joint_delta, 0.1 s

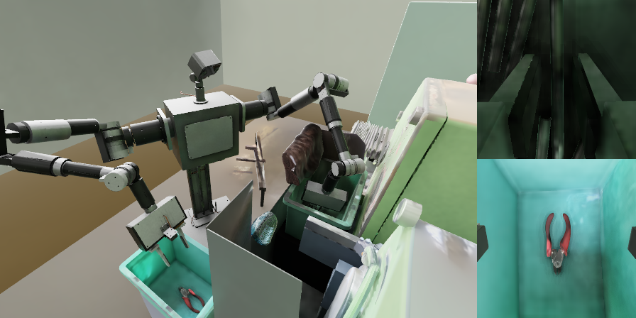R joints 30 47 -24 -108 92 58 40, 569 -290 280, 43 21 -88, 43 -90 0, 69. L joints -40 85 74 -78 23 -70 30, 586 290 192, -23 14 -96, 75 65 -8, 14. Torso joints 528. Base. Head 24 39. Camera 1040 -320 930, -73 38 -56, 46 89 0

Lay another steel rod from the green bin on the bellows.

R500500500500500500500501 L501500500501500499500499
